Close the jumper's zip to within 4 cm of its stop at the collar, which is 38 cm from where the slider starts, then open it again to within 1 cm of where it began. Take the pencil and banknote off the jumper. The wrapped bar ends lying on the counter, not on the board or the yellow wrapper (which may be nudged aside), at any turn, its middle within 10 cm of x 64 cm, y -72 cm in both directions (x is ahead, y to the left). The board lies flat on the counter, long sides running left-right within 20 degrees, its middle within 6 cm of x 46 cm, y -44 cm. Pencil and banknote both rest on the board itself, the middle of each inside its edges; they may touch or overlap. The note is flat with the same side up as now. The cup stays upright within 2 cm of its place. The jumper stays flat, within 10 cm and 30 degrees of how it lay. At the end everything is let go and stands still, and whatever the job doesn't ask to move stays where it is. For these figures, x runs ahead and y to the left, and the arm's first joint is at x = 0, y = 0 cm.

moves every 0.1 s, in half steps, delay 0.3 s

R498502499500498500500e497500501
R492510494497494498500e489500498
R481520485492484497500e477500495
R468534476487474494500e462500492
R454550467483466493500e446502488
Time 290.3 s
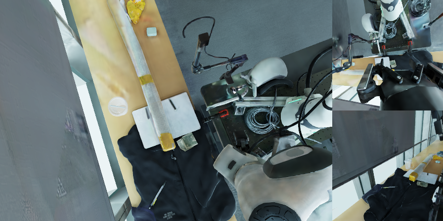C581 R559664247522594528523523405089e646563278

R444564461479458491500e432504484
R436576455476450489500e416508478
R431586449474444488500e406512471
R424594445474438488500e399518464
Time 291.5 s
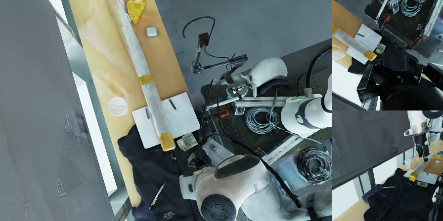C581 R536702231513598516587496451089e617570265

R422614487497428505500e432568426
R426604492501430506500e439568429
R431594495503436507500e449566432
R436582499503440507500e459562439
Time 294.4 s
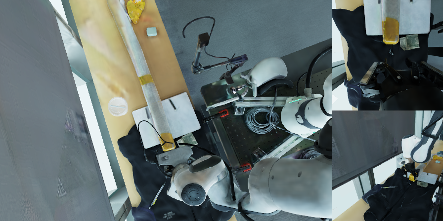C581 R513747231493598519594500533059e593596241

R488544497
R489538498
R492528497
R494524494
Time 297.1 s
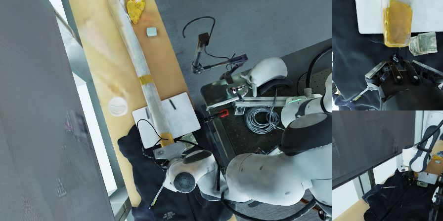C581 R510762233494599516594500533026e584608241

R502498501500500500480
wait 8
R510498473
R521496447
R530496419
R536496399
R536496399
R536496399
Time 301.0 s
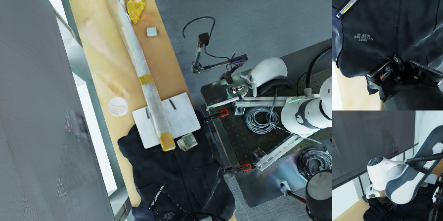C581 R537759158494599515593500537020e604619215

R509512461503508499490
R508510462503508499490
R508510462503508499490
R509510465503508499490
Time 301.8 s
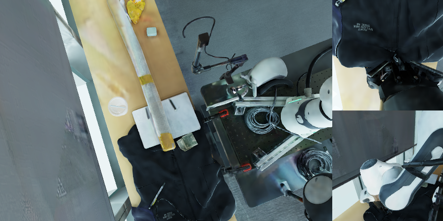C581 R539759151494599515593500536020e605623213

R504508483502508501490
R502506487500506500490
R501502491
R499504497
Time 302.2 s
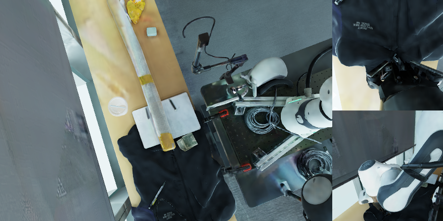C581 R539760150495598517594499535020e605624212

R496504502
R497504505
R497504505
R497504505
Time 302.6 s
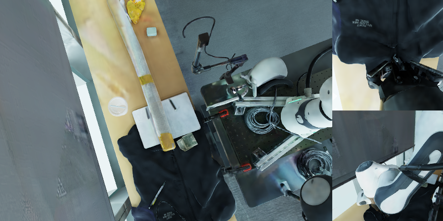C581 R540760148495599517594499534020e605625212

R497504505
R497504505
R497504505
R497504505
R498502503
R498502503
R498502503
R486504532
R477504559
R470504581
R465502597
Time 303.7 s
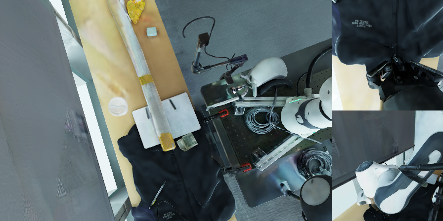C581 R540760148495598517594499533021e605625212

R461500606
R463498607496494502490
R463498607496494502490
R464496605494492501490
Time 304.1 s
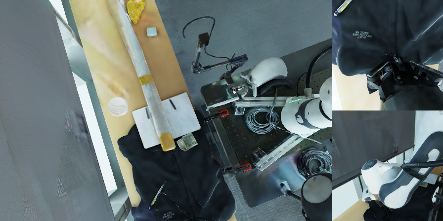C581 R536761159495598519595499530021e604622214

R466496602494492501490
R466494602494492501490
R466494602494492501490
R466494598494492501490
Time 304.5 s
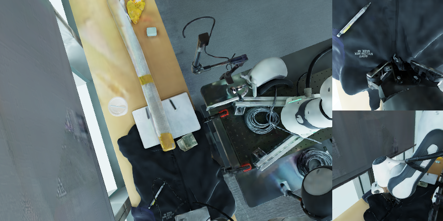C581 R531762172495598519595499530021e601618217

R468492599494492501490
R468492599494492501490
R469492594496492499490
R469492594496490499490
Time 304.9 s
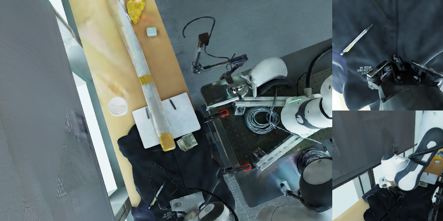C581 R526762187495598519596499529021e597614222

R469492594494490501490
R470492593494490501490
R470492593494490501490
R470494593496490502490
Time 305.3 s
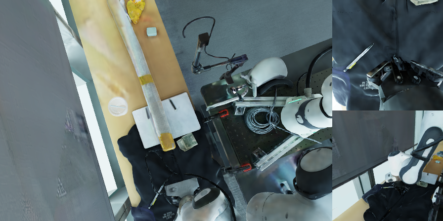C581 R521762201496598519596499529021e593612227

R472494589496490502490
R474494583496490502490
R477494574496488502490
R481494562494488501490
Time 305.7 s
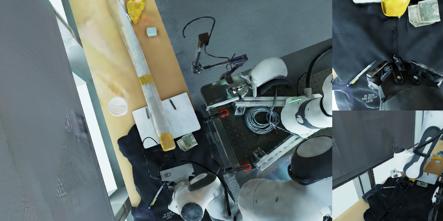C581 R516762214496598519596499529021e590610231

R486494551497488501490
R491494535497488501490
R492496531497488501490
R492496533497488501490
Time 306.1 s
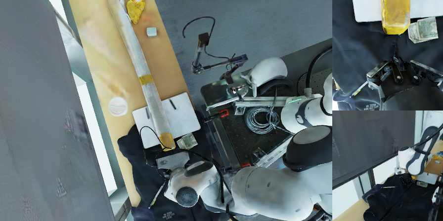C581 R513762224496598518596499528021e587609235

R490496537497488501490
R491496539497488501490
R490496541497488501490
R488496543497488501490
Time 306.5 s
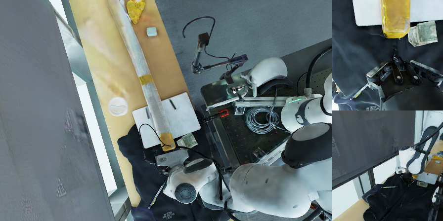C581 R512762227496598518596499528021e586609237

R490496541497488501490
R492496533497488501490
R495496526497488501490
R498496518497488501490
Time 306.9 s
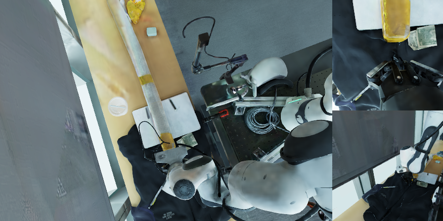C581 R511762230496598518596499528021e585609238

R499496512497488501490
R502496504497488501490
R502494504497488501490
R502494504497488501490
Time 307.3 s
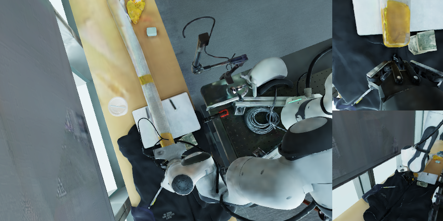C581 R509762233496598518596499528021e584609239

R502494504497488501490
R502494504497488501490
R502494504497488501490
R502494504497488501490
R502494504497488501490
R502494504497488501490
R502494504497488501490
R502494504497488501540
R502494504497488501540
R502494504497488501540
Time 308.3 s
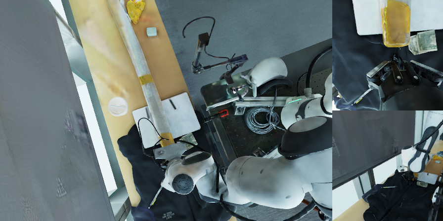C581 R509762233496598518596499528021e584609240

R507494500499488497540
R510492492499488497540
R511490488499490497540
R508488488498494499534
